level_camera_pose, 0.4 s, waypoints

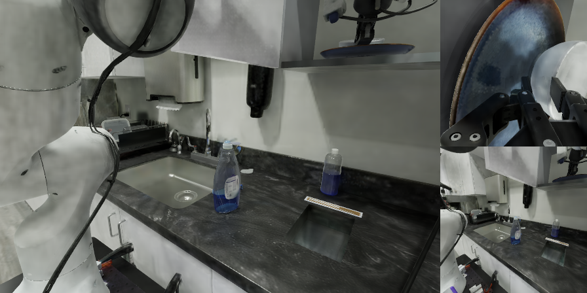R 384 -115 656, 32 58 75, 22 -81 54, 29. Camera 558, 0 27 96, 100 -1 0
R596471414532558575522419554029

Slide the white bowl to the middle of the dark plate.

R598472414533559574524419554029
